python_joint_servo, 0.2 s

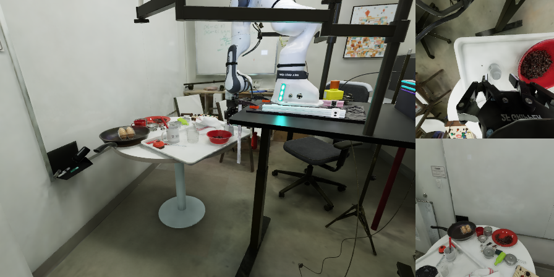R joints -28 55 -2 -133 -10 187 -5, 371 -197 94, -1 0 -100, 22 98 0, 58. Camera -173 1008 473, 49 -80 -35, -86 -52 -1
arm.servo_j([-0.484, 0.957, -0.038, -2.318, -0.181, 3.259, -0.091])
arm.gripper.move(0.058)

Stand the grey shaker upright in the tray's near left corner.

arm.servo_j([-0.490, 1.090, -0.037, -2.212, -0.181, 3.292, -0.094])
